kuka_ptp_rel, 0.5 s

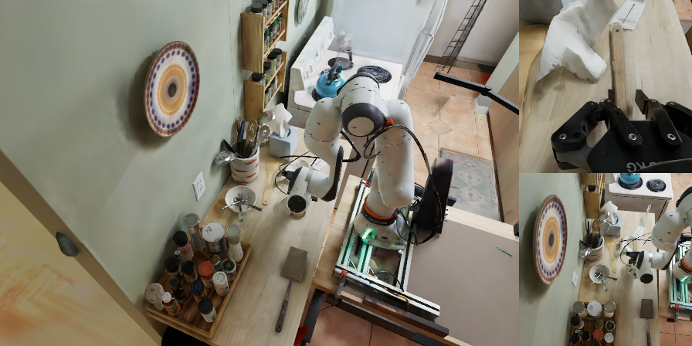R joints 14 18 -2 -156 -80 134 -7, 314 -69 27, 9 -72 -69, -99 -12 -1, 40. Camera 134 843 1193, 27 -60 -75, -91 -42 0

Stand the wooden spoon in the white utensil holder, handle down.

PTP_REL {A1 0.19, A2 -0.02, A3 -0.32, A4 0.00, A5 0.06, A6 0.30, A7 -0.12}
GRIP(39.9)
